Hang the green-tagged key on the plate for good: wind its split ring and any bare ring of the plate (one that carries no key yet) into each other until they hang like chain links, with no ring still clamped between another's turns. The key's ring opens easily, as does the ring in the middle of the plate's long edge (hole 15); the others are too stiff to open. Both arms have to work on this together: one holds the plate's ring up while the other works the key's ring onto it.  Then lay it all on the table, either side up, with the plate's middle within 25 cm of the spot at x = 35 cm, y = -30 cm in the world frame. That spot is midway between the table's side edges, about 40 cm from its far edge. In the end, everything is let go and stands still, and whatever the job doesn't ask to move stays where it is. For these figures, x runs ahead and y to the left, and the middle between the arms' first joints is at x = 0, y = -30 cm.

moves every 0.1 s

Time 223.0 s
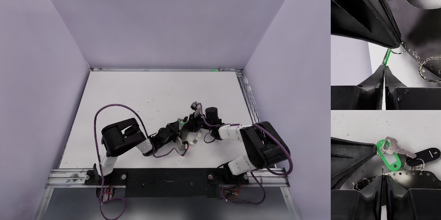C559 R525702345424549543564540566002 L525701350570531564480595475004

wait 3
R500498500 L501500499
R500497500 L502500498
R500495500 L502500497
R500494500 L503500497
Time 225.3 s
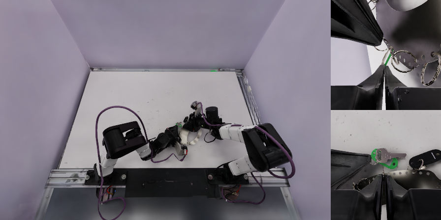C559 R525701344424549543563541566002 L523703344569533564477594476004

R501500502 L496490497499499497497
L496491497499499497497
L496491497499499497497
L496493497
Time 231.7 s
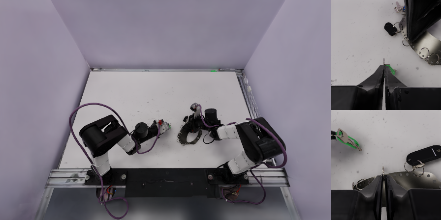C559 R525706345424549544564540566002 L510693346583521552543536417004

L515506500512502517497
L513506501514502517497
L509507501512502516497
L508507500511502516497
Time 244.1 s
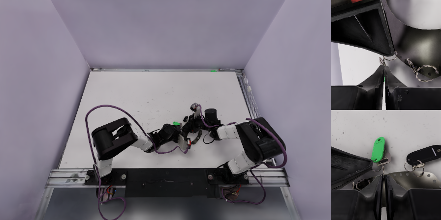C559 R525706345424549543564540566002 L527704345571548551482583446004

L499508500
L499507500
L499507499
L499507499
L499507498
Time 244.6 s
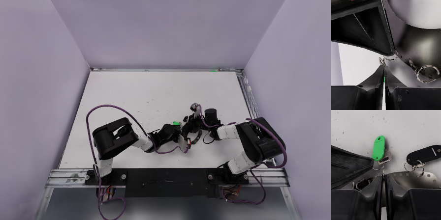C559 R525706345424549543564540566002 L527704345570548552483583447004

L499506498
L499506497
L499506497
L499506497
L499506497
L499505497
L499505497
L499505497
L499505497
L499505497
L499505496497501503497
L498504496497501504497
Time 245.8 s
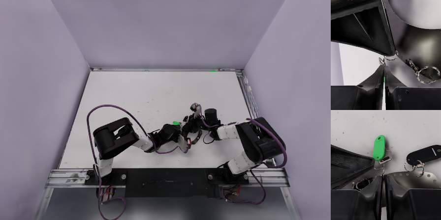C559 R525706345424549543564540566002 L527704346570548553483583447004

L498504496496501505497
L497503495496501505497
L497502493495501505497
L497501492495501505497
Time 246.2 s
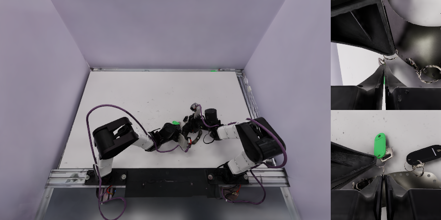C559 R525706345424549543564540566002 L526705346568551552481582446004

L498500491495502505497
L498500492495501505497
L498500492496501504497
L498500492496501503497
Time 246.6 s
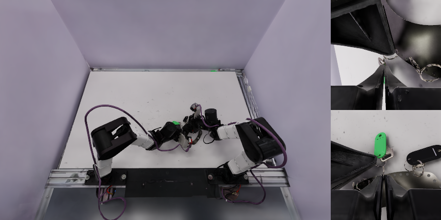C559 R525706345424549543563541566002 L526705346567554551478580444004

L498500492497501502497
L498500492497501502497
L499500493497501501497
L501498494
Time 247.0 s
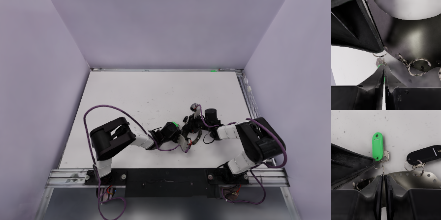C559 R525706345424549542563541566002 L525707343565560546473576441004

L504490500502500496497
L501490506503498497497
L499490509504497497497
L499490509504497497497
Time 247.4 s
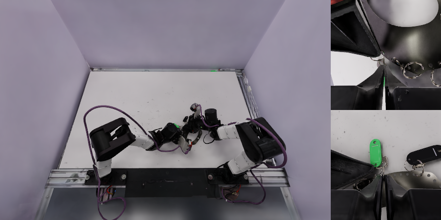C559 R525706345424549543563541566002 L526707342566560545472575440004

L499490509504497497497
L500490509504497497497
L501490508504497497497
L502491507504498497497
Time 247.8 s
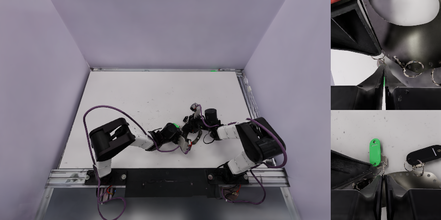C559 R525706345424549543563541566002 L526707342566559546473576441004

L502492505503498498497
L502494503
L501496502
L501498501
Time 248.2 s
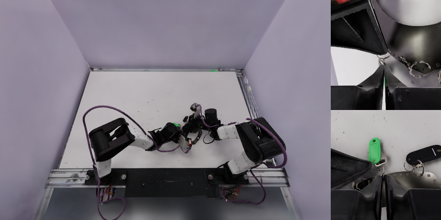C559 R525706345424549543563541566002 L526705343567557548475578442004

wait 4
L502500501
L502501502
L503501503
L504501503
L505502503
L505503504
L504504503
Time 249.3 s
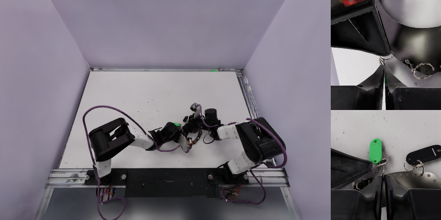C559 R525706345424549543564541566002 L527704344567556548476578442004

L503505503
L502506502
L502506502
L502507502
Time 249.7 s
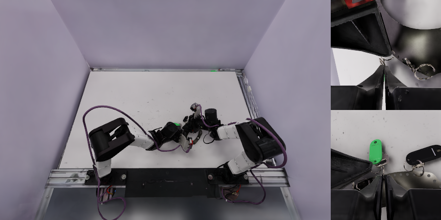C559 R525706345424549544564540566002 L527704344567556549476578443004

L501507502
L500508501
R499501498 L498507500
R499501496 L498506499
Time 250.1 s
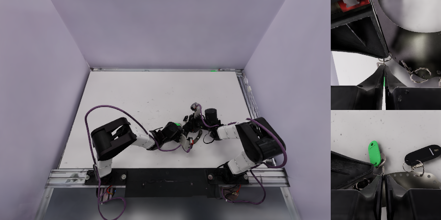C559 R525706346425549545565539565002 L528705344567556548476578442004

R499501496 L499502500
R499501496 L498502500
R499501496 L498502500
R499501496 L498502500
R499501496 L498502500
R499501497 L498502500
R499501497 L498502500
R499501497 L498502500
R499500497 L498501500
R499501497 L498502500
R500501496 L499501500
R500501495 L498501500
R501501495 L498501500
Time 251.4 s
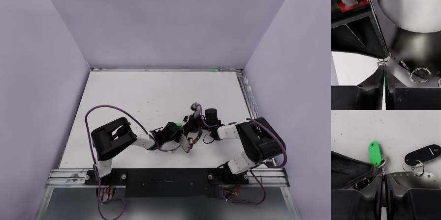C559 R526706346425549545565539565002 L528705344567556548476578443004

R502501494 L498501500
R501501494 L499502501
R501500495 L499502501
R501500495 L499503502
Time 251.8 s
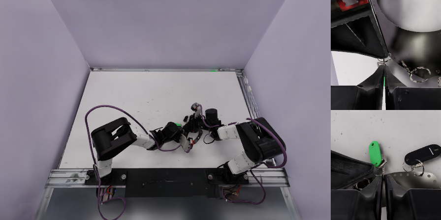C559 R526706346425548545564540565002 L528705344568556547475578443004

R501500495 L499503502
R501501495 L500503503
R500501495 L500504503
R500501496 L500504503
R499501496 L499504504
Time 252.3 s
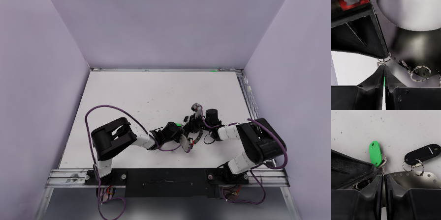C559 R526706345425548545564539566002 L529705344568556546475578442004

R499501497 L499504504
R499501497 L499504504
R499500498 L498504504
R499500498 L498504504
R498500498 L498504504
R498500498 L498504504
R498500498 L498504504
R498500498 L498504504
R499500498 L498504504
R499500498 L498504504
R498500499 L498504504
R498500499 L498504504
R499500499 L498504504
L498504504
L498504504
L497502503
L496501503
L496500503
L495498503
L495498503
L495499502
L495499503
L495498503
L495498503
L495498503
L495499503
L495498502
L495498503
L495498503
L495499503
L495499502
L495499503
L495498503
L495499503
L495499502
L495498503
R500500500 L498499501500499500497
R502500502 L500500500500500500497
R502500502 L500500500
R503500502
R504500502
R505500501
R506500500
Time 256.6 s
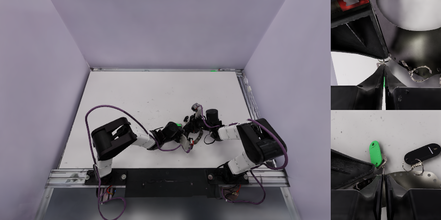C559 R527706345425549545564539566002 L529705343569556546475578442004

R506500500
R505500501
R505500501
R505500501
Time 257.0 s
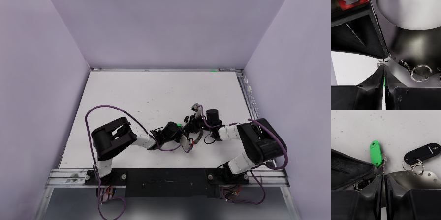C559 R527706345425548544564540565002 L529705343569556545474578442004

R505500501
R504500501
R503500502 L498500502
R503500502 L498500502
